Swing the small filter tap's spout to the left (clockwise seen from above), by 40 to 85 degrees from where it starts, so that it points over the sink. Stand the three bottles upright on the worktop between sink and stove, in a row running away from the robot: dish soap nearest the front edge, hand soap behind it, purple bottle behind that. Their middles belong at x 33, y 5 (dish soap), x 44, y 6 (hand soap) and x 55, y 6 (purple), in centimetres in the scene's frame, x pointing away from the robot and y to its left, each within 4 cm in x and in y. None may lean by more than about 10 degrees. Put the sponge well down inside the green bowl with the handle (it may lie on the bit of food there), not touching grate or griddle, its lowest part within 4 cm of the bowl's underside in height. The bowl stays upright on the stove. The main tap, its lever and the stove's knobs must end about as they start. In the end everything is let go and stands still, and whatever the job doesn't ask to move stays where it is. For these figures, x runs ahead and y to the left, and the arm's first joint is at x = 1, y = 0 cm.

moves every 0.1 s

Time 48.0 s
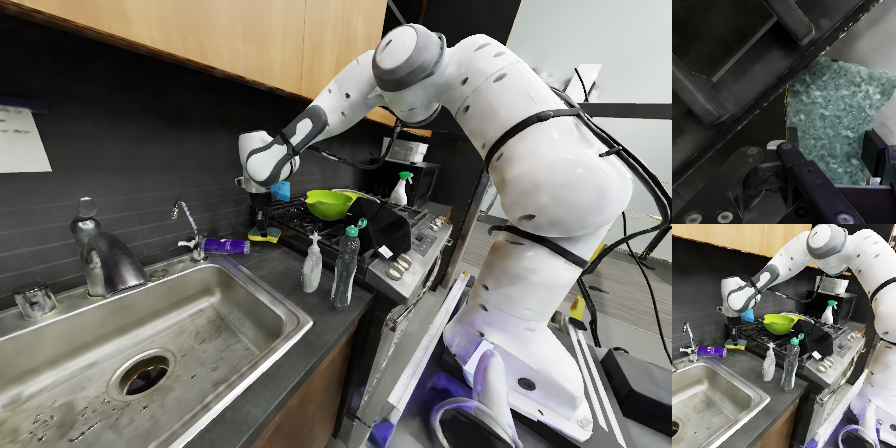C523 R448591426508599511518510402048e538469374

R506491495497499498490
R505492496498499498490
R503495497
R502498498
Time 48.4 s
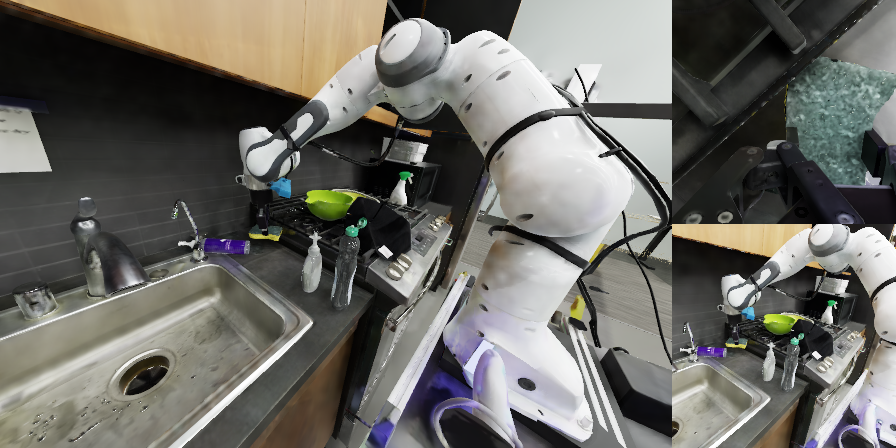C523 R449588425509599509519507402048e539467374

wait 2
R499502501
R499502501
R499502501
R499502501
R499502501
R499502501
R499502501
R500498497501501502490
R501493494502501504490
R505484487505503508490
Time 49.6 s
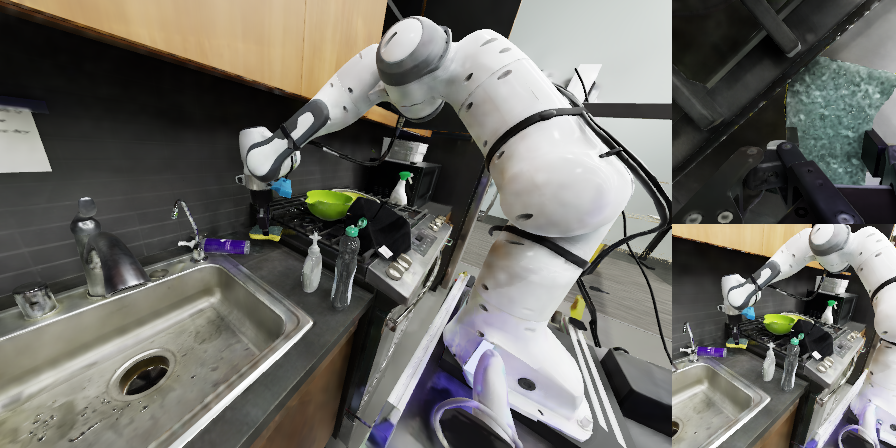C523 R450588424509599509519507402048e540465373

R507474480507504512490
R514462473510506516490
R521452468512507517490
R531441467513508518490
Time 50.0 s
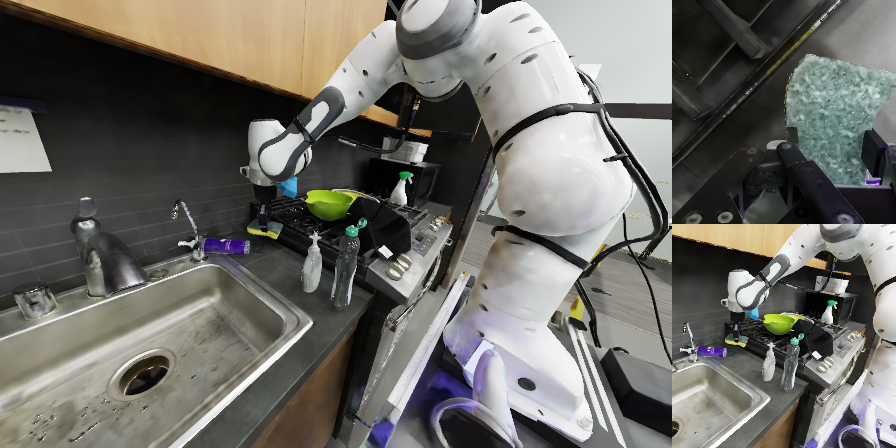C523 R451580419495599516513517402048e546454367

R540433467513509518490
R549427476511510517490
R556424485509510515490
R563424499505510512490
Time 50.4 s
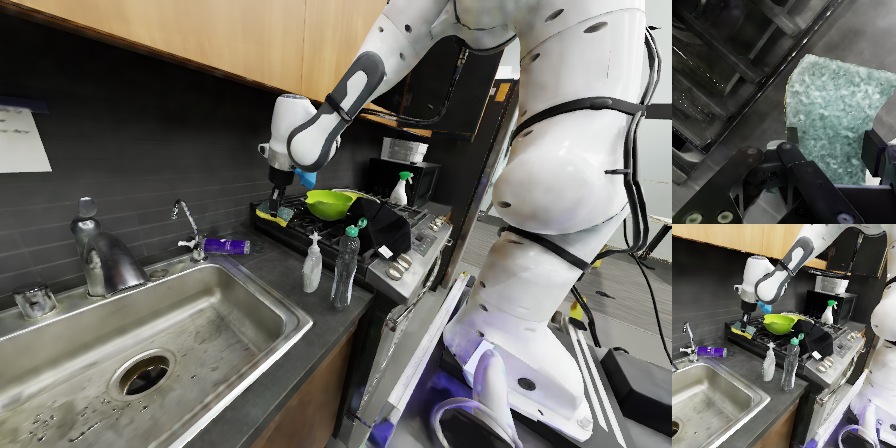C523 R462561414482595525500526403048e559437353

R566426510501509510490
R566435524498507508490
R564444534497505507490
R560463541495504504490
